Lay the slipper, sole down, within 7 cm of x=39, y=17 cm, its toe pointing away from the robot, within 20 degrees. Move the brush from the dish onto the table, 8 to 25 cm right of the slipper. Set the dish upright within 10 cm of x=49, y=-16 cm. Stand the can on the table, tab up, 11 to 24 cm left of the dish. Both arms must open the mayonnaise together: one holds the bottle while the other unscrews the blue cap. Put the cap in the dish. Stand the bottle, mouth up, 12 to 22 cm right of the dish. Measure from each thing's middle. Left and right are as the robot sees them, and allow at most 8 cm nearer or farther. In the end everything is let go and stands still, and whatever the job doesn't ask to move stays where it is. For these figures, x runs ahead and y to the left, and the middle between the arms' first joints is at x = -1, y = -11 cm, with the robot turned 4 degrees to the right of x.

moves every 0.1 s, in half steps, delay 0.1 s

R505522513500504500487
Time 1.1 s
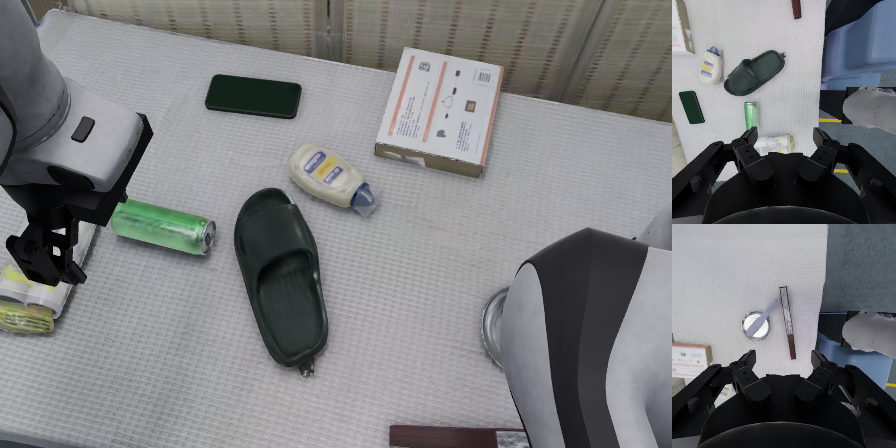C561 R560642292502600501477502403085e530559176 L443644324501600499473500404085e409558211

R509546525500510500487
R516572537500520500491 L502516512500500502500
R520592545498530502500 L505532525501500506500
R519592543497530503500 L507540531502500508500
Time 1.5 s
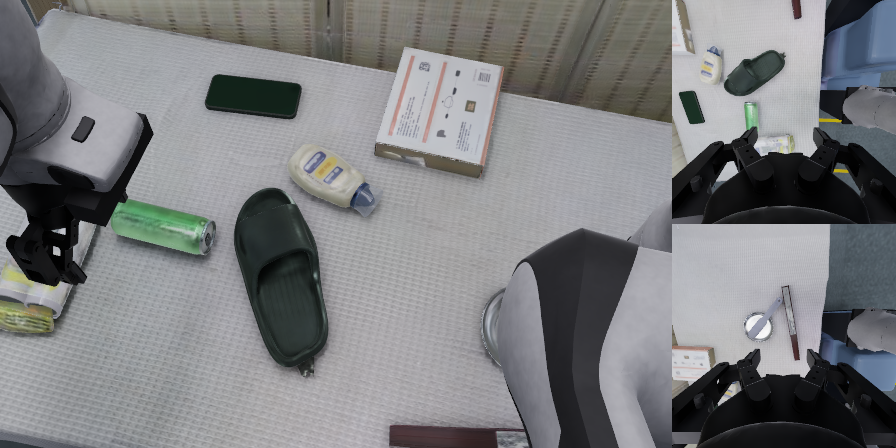C561 R561646295502600503473503404072e531558180 L443644325501600499473500404085e409558212

R517588543497532503500 L510560545503500514500
R515584544497536503500 L510576555504500520500
R513584544498538502500 L509586563505500523500
R509564535498530502500 L506570550504500520500
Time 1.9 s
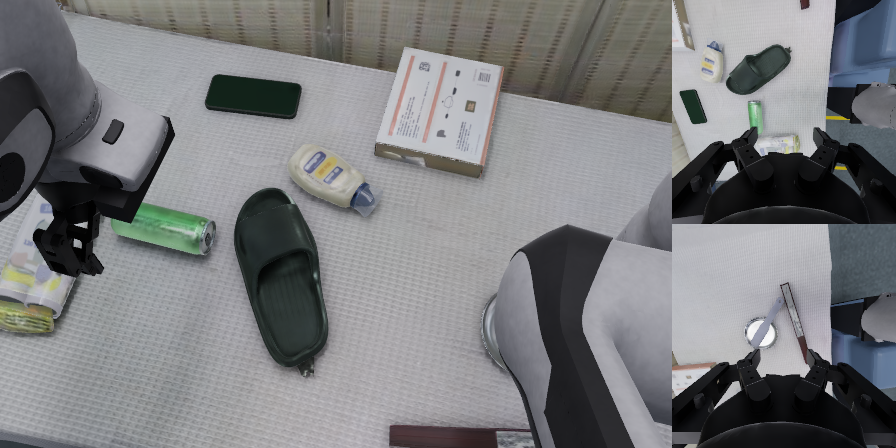C561 R564657301502600501459502409072e533553191 L444650330497600502472501404085e412555219

R509564535498530502500 L507572552505500522500
R510564537498532502500 L508570558505498523500
R513570544498536502500 L510574567508498527500
R510560539498530502500 L511562559505498522500
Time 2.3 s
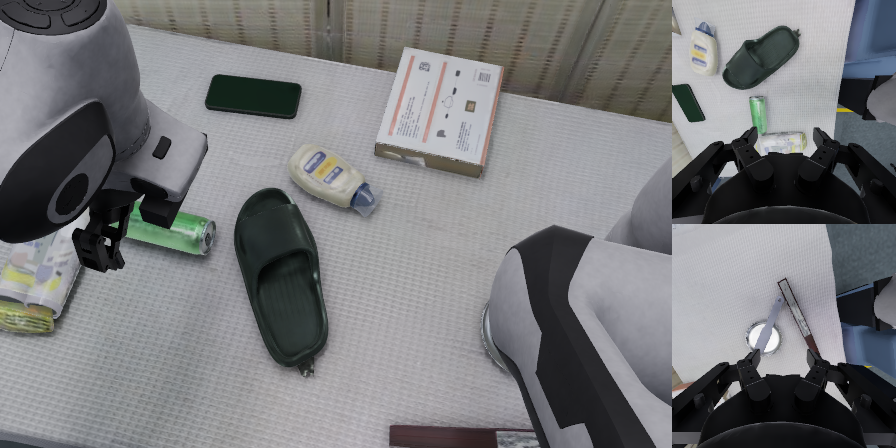C561 R566666305502600501447502416072e535551201 L445660337487599504471500404085e417552230

R511564541498532502500 L513568561505500522500
R512568545498534502500 L514572565505500523500
R514574546499536504500 L515580572507500525500
R511562541499530504500 L517568560506498519500
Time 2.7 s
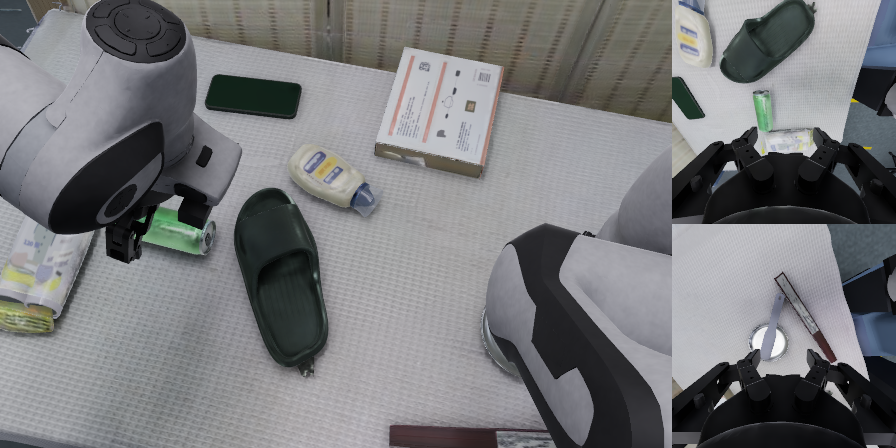C561 R568674309502600500435501424072e537551211 L446669344475597507471500404085e422551243

R513566540499528504500 L519574561506498517500
R513568542498528502500 L518574564506498517500
R511568543500526502500 L516574566505500515500
R511564541498524502500 L517570562505500513500
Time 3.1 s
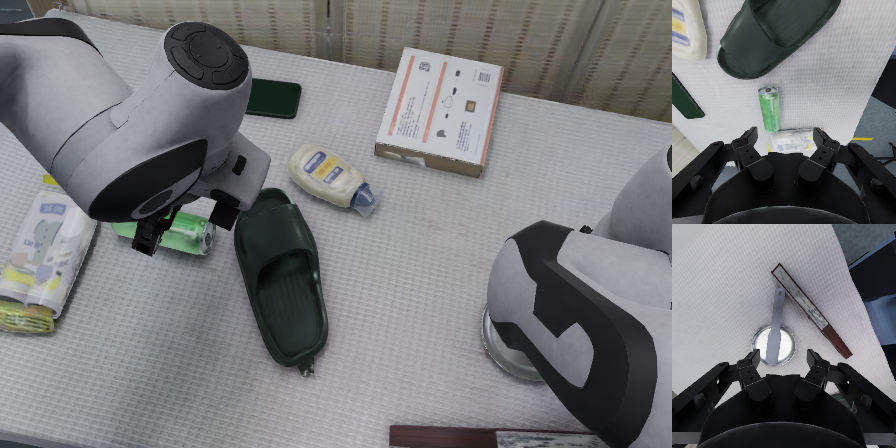C561 R569682313501600500425501433072e541551221 L448678351466593510471500404085e426552257

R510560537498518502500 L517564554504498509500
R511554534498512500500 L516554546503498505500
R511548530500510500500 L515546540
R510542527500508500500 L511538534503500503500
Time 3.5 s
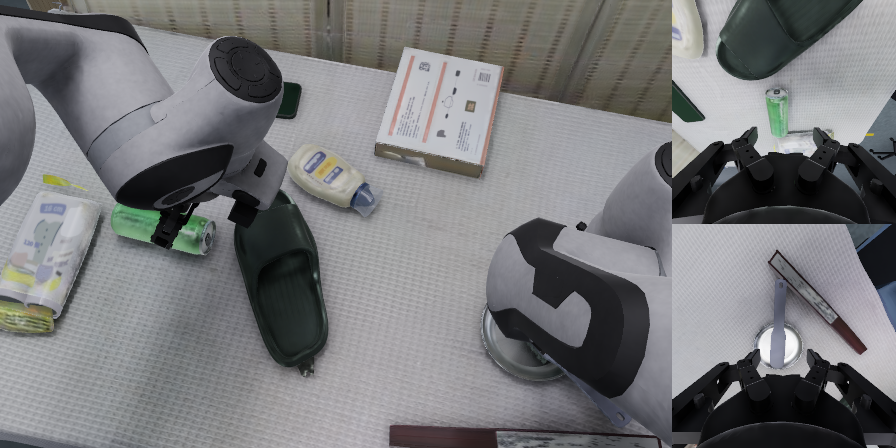C561 R570689317499600500420499439072e544553229 L449686357461592511471499404085e428555269

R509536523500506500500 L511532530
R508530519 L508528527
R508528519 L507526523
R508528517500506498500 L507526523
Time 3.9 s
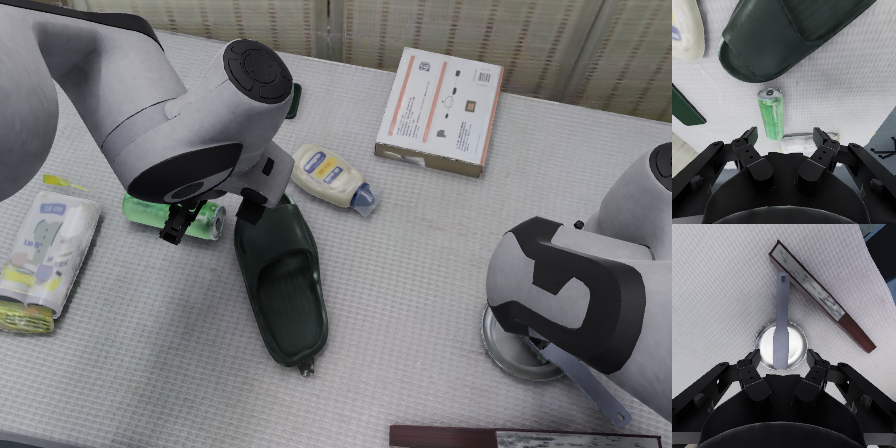C561 R571692320499600500419499441072e546554234 L450689360460591511470499405085e429557274

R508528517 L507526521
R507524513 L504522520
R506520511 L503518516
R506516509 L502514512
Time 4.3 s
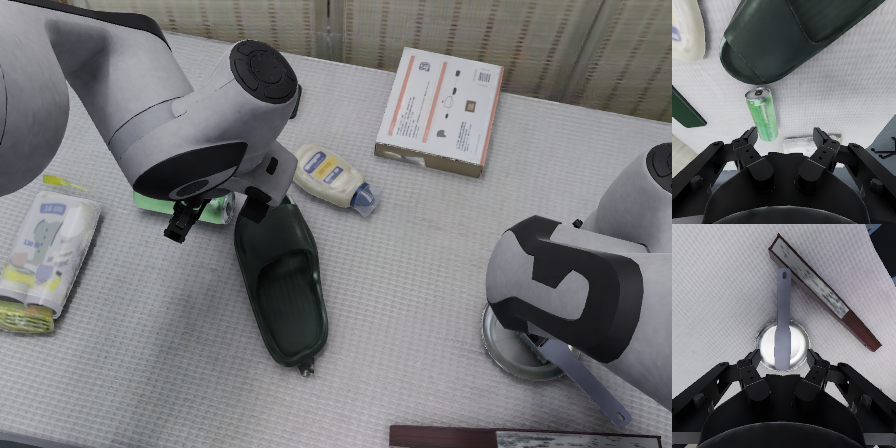C561 R571694321499600500418499442072e547555237 L451691362460591511470498405085e429558276

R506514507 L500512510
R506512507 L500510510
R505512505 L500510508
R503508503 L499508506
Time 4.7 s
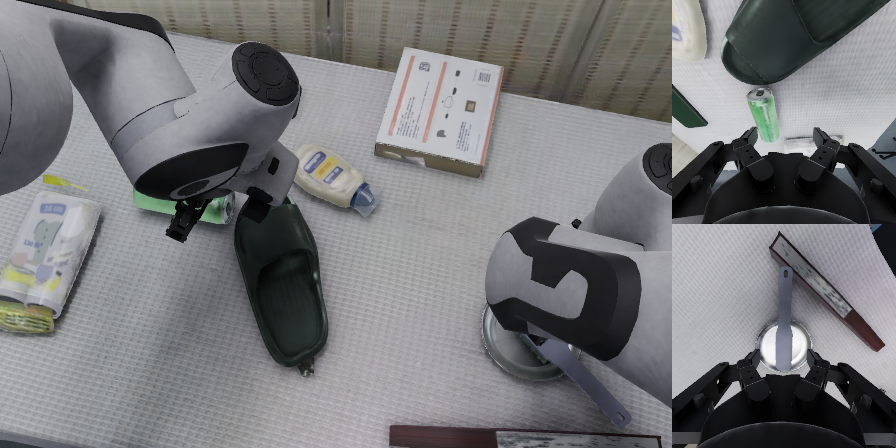C561 R572695321499600500418499443072e548555238 L451692362460591512470499404085e430558277

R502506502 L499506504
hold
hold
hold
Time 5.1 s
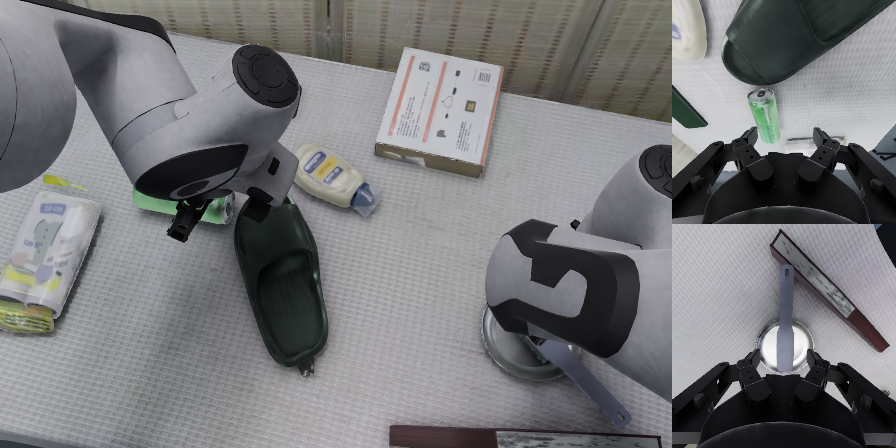C561 R572697322500600499418499443072e548556239 L451693363460591512471500404085e430559279

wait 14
L510498516500496502500
L518498529500494502500
L522498534500492502500
L522502536498492502500
L523508530497492503500
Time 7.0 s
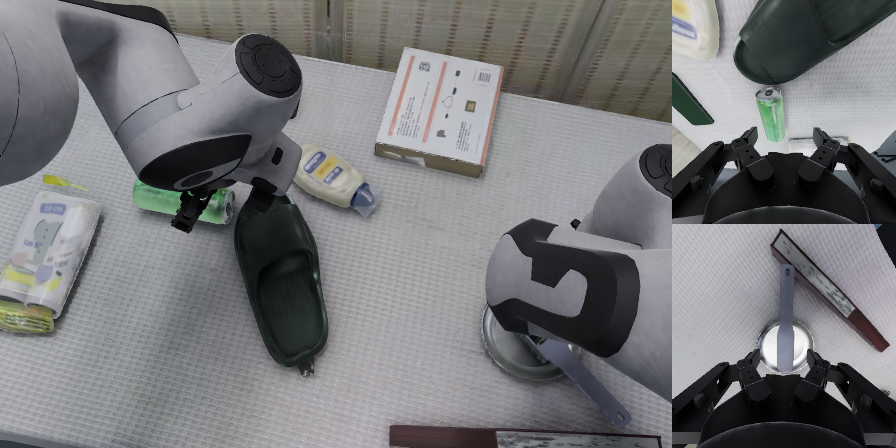C561 R572696322500600500418500443072e548556239 L453691367461591513472502404085e430559280

L522510526495492503500
L519510523495492503500
L518510519495492503500
L518510517495492503500
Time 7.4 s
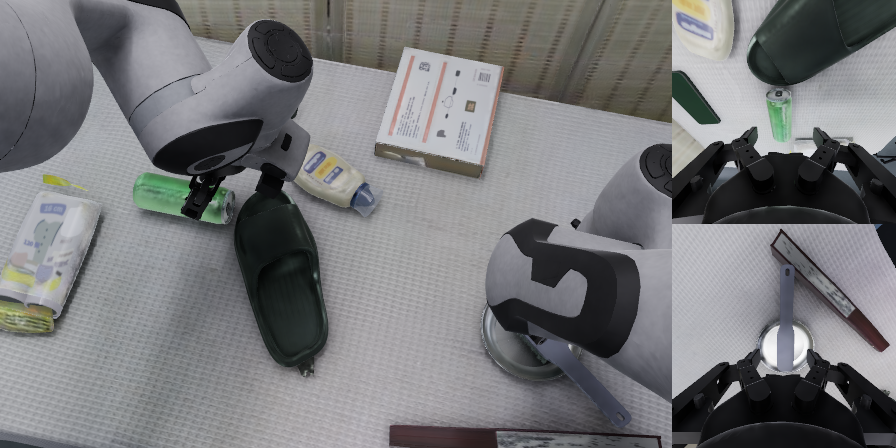C561 R572696322500600500418500443072e548556239 L455691371460591513473502404085e431561283

L517508515495492503500
L517508513494492501500
L514508507494492501500
L511508502494492501500
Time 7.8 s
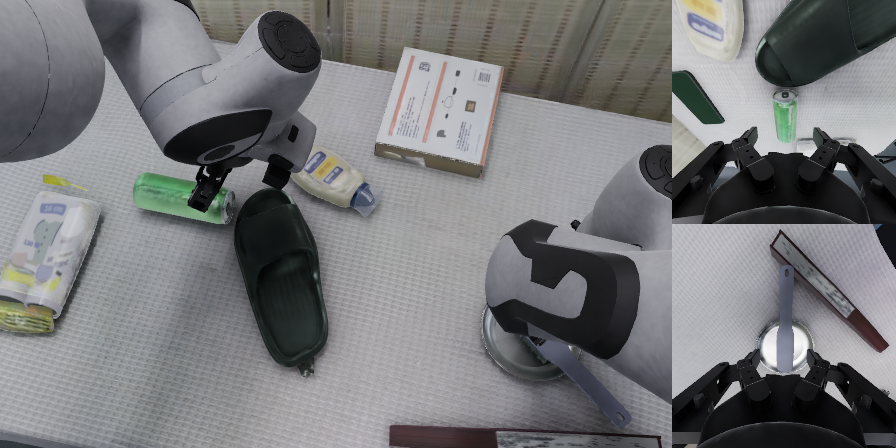C561 R572696322500600499418500443072e548556239 L456691374459590513474502403085e432563285

L510508498494494501500
L509508494494494501500
L509508494494494501500
L509506494494494501500
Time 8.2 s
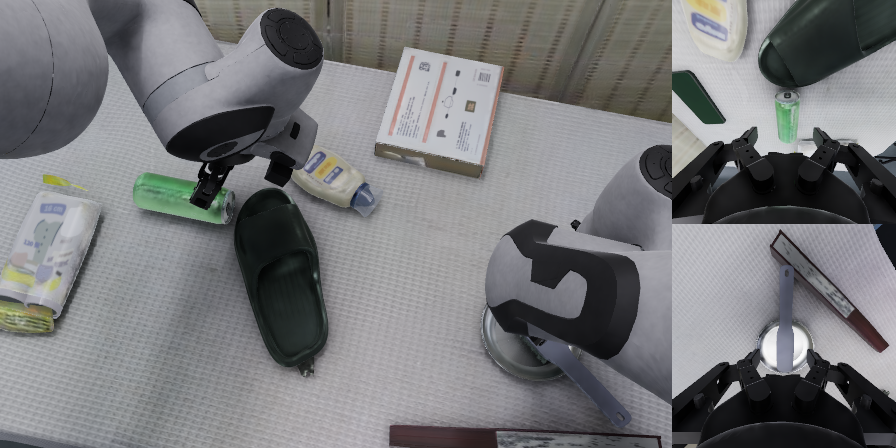C561 R572696322500600499418500443072e548556239 L456692375459590513475502403085e432563286

L507506494494496501500
L505504497
hold
hold
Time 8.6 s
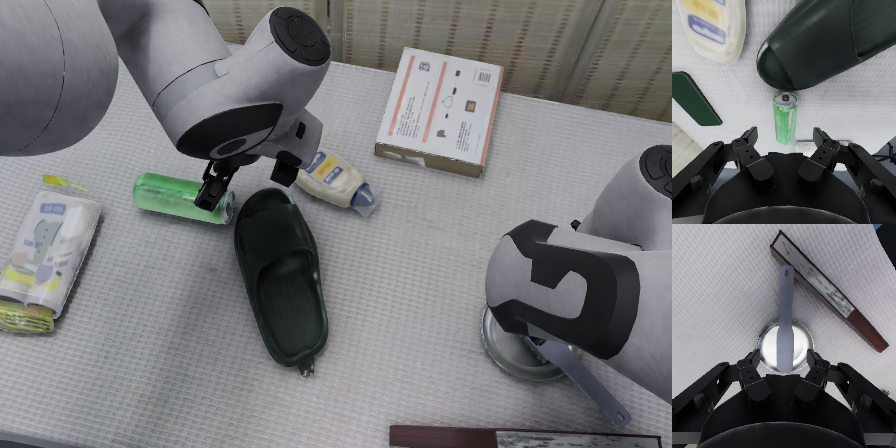C561 R572696322500600499418500443072e548556239 L458692374458590510477500403085e433564287

hold
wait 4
L488522502
L478544505
L467570507500500500500
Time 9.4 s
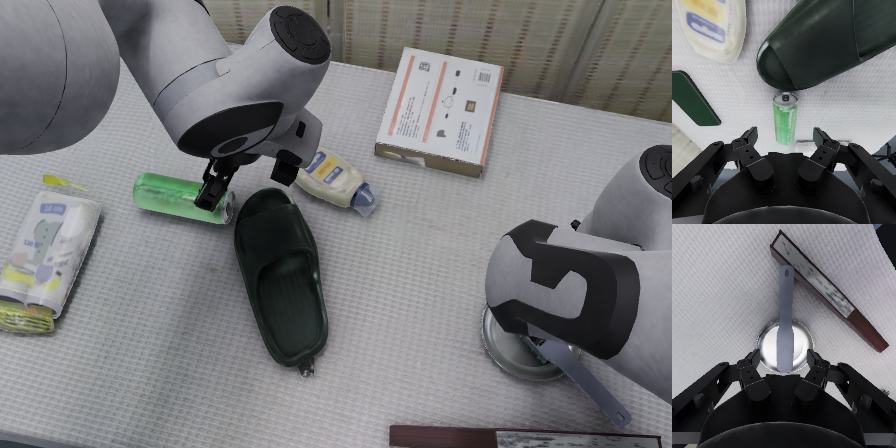C561 R572696322500600499418500443072e548556239 L457693374458590509478499402085e433565288

L463590510
L472576512
L474576512
L476572513506502499500
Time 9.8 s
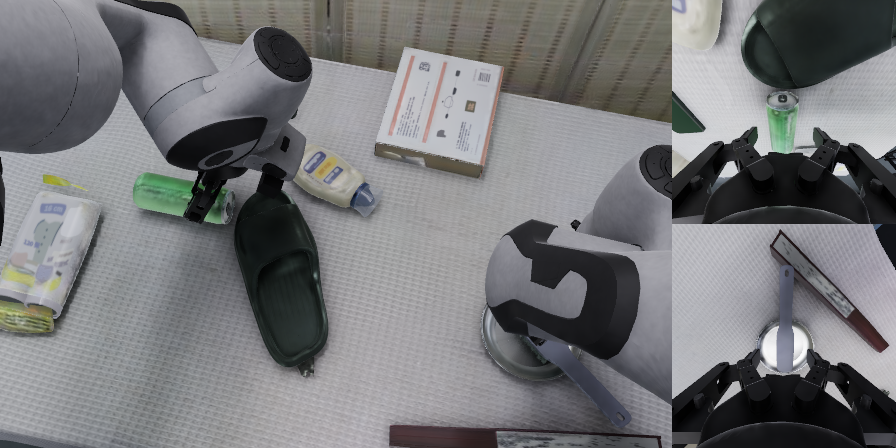C561 R572696322500600499418500443072e548556239 L451703374458590506479496402085e433568293

L481564514508502498500
L483556516507500496500
L493538514507500496500
L499522515507502496500
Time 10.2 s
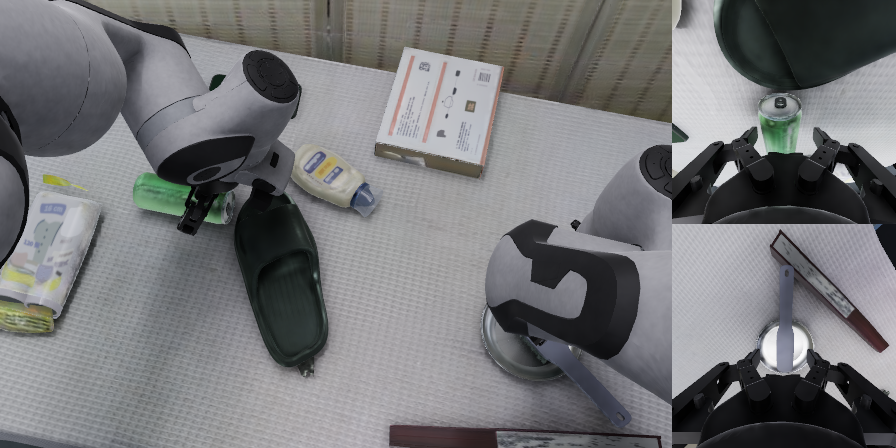C561 R572696322500600499418500443072e548556239 L447712374457590505479496402085e433572297

L503510514508502498500
L505506513510502498500
L505504513508502498460
L504506511508502498460
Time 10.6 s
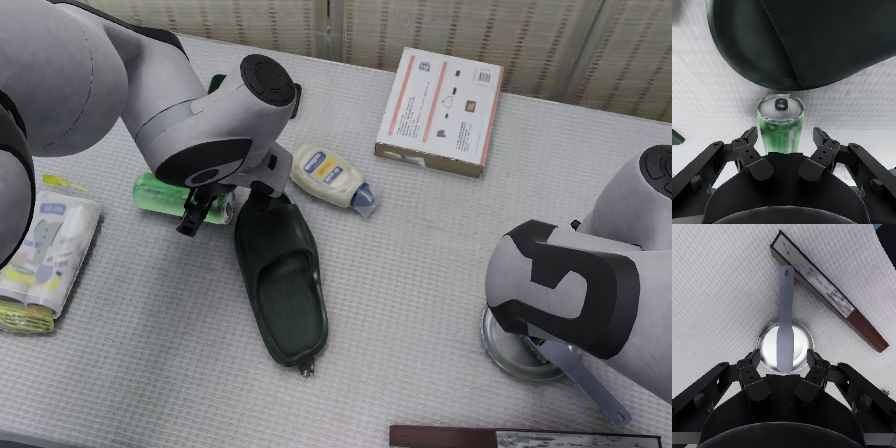C561 R572696322500600499418500443072e548556239 L447713375458590506479496402083e433573298

L504506507506500499460
L503506503503500497460
L500504500502500498460
L500502500500500498460
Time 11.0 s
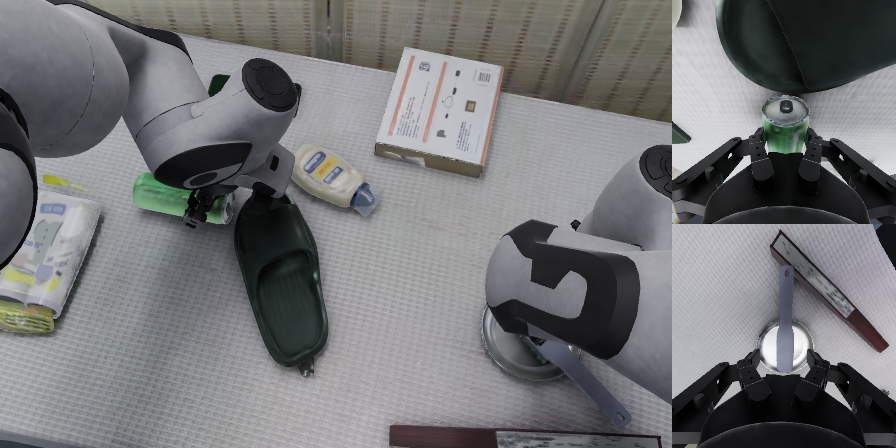C561 R572696322500600499418500443072e548556239 L448714376458590509478499402053e433573299

L498480498500500500460
L498458498500500500460
L500444498499502494460
L500430498496502491490
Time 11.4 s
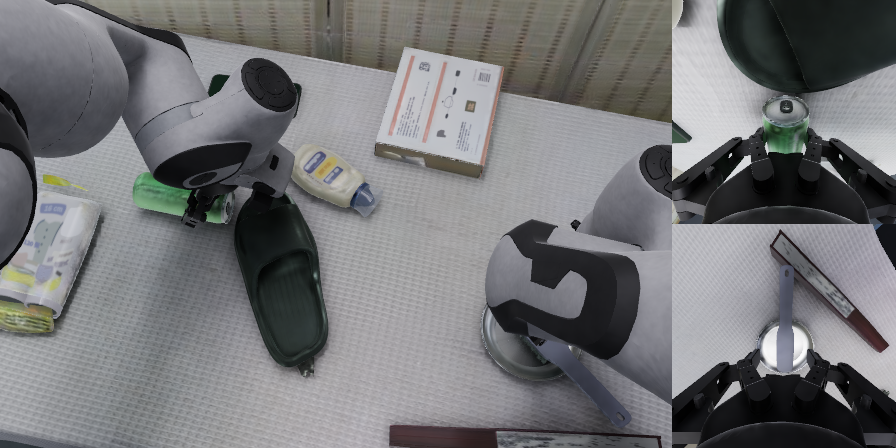C561 R572696322500600499418500443072e548556239 L448713376458590509478500402053e433573298

L503422493489506478490
L501418485481510469490
L499420478477514460490
L498422472474516454490
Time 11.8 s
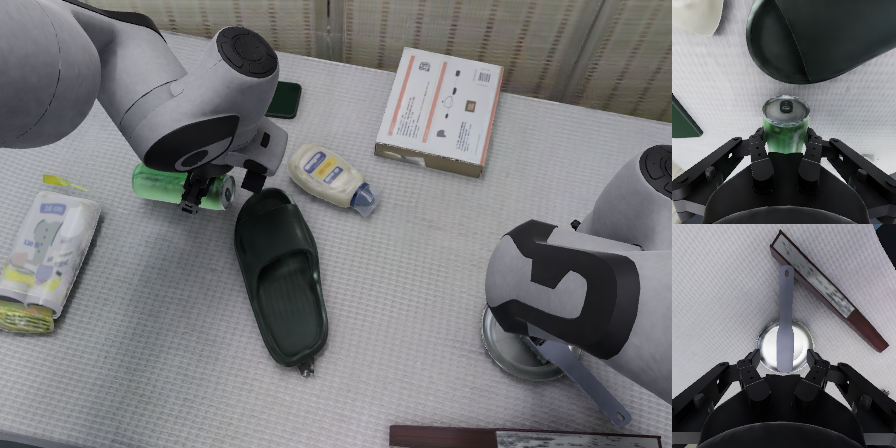C561 R572696322500600499418500443072e548556239 L449707378468594505477498403053e429570296

L501426467476518452490
L507430464475520450490
L512434459477520450490
L514436452475520450490
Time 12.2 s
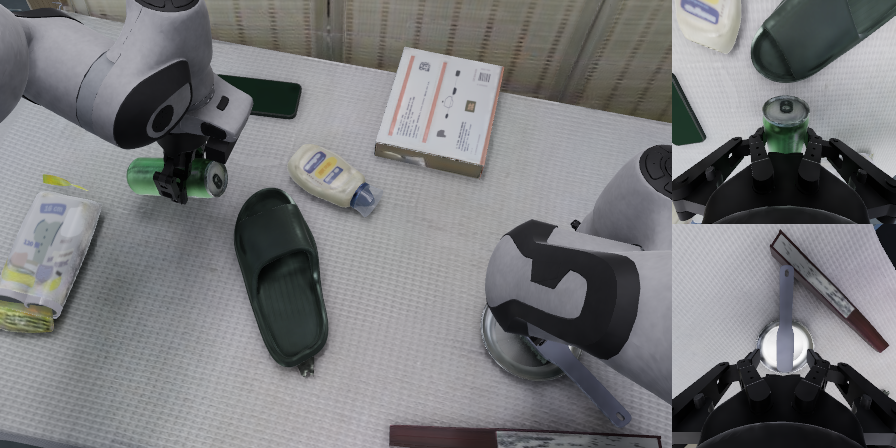C561 R572696322500600499418500443072e548556239 L448699377491599495471492405053e422565291

L515438444473520450490
L518440441473522450490
L522444438475522448490
L526448439475522448490
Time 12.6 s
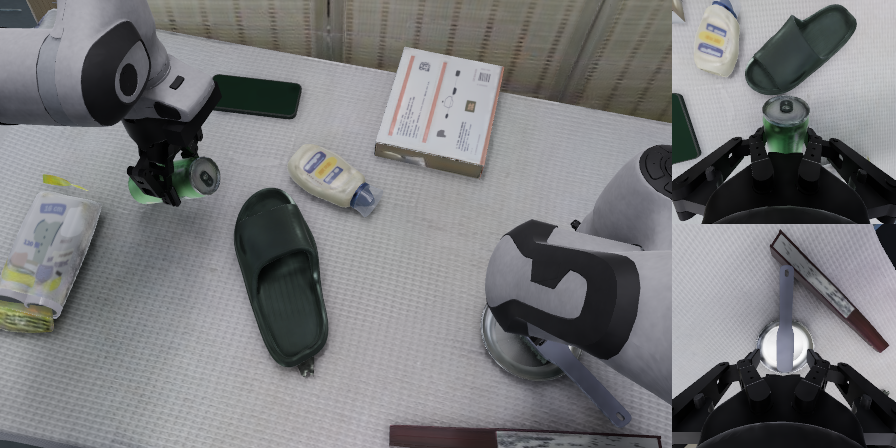C561 R572696322500600499418500443072e548556239 L448694371514597483462489408053e416564289

L528452441476520446490
L531454442476520444490
L533458444475520442490
L536462447477520441490
